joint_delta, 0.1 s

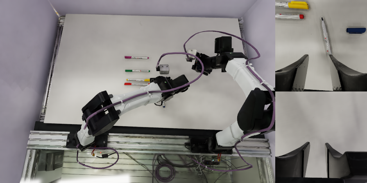R joints 2 103 71 -37 -24 -73, 394 -252 75, 31 42 -85, 94 -24 23, 29. L joints -60 118 92 -52 -26 -61, 248 -42 70, 47 5 -88, 7 -100 -2, 43. Camera 3 47 880, 29 2 -96, 4 -100 -1

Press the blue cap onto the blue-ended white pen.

R458437441487474469501 L475535557447441394501
